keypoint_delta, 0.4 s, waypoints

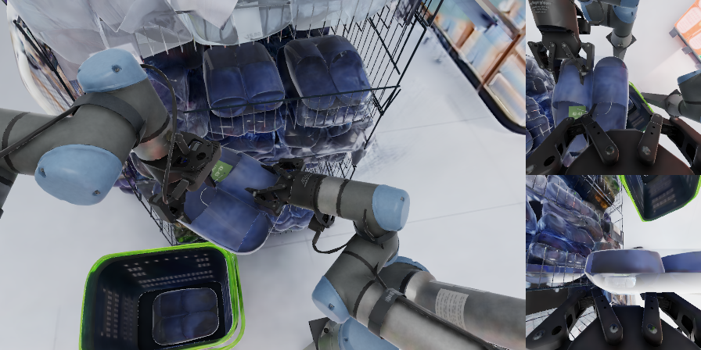R -14 646 386, -80 41 43, -48 0 -88, 62. L -121 585 295, 24 96 -12, -45 0 -89, 83. Camera 1634, 0 85 52, 100 0 0

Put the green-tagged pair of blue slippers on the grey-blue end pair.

R619416526520486510541486594 L399381453453500509513500450
